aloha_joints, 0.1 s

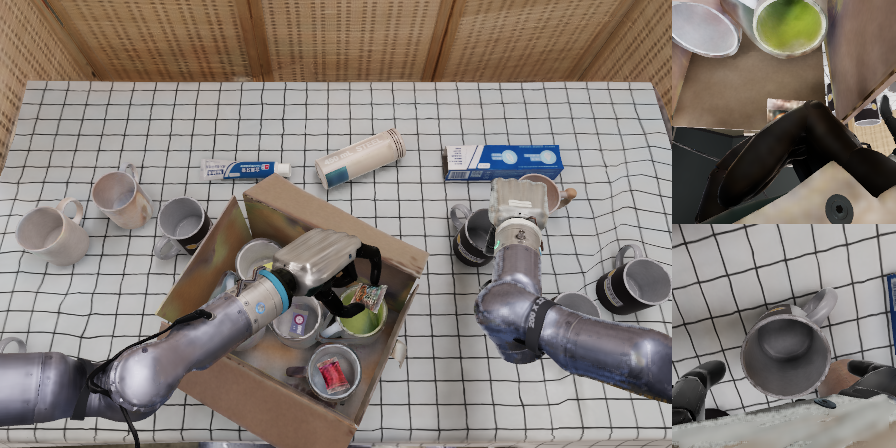R joints 70 -79 10 -81 19 58 -59, 519 -275 123, 1 8 -100, 98 -22 -1, 91, tips -4 76 137, -10 152 142, -22 76 95, -35 84 77, -53 81 72. L joints -64 -77 -31 -108 10 33 39, 370 -55 227, -37 -67 -64, 88 -47 -3, 32, tips -5 92 116, 11 124 139, 20 79 90, 36 82 80, 49 81 62. Camera 220 -11 864, 37 0 -93, 2 -100 1
[-1.124, -1.350, -0.539, -1.883, 0.181, 0.582, 0.682, 0.33, -0.005, 0.092, 0.116, 0.011, 0.124, 0.139, 0.020, 0.079, 0.090, 0.036, 0.082, 0.080, 0.049, 0.081, 0.062, 1.222, -1.384, 0.180, -1.410, 0.328, 1.020, -1.031, 0.93, -0.004, 0.076, 0.137, -0.010, 0.152, 0.142, -0.022, 0.076, 0.095, -0.035, 0.084, 0.077, -0.053, 0.081, 0.072]

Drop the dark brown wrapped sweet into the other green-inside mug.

[-1.124, -1.350, -0.539, -1.883, 0.181, 0.582, 0.682, 0.52, -0.004, 0.091, 0.119, 0.011, 0.124, 0.139, 0.020, 0.079, 0.090, 0.036, 0.082, 0.080, 0.049, 0.081, 0.062, 1.215, -1.405, 0.175, -1.384, 0.316, 1.015, -1.024, 0.99, -0.004, 0.076, 0.137, -0.010, 0.152, 0.142, -0.022, 0.076, 0.095, -0.035, 0.084, 0.077, -0.053, 0.081, 0.072]
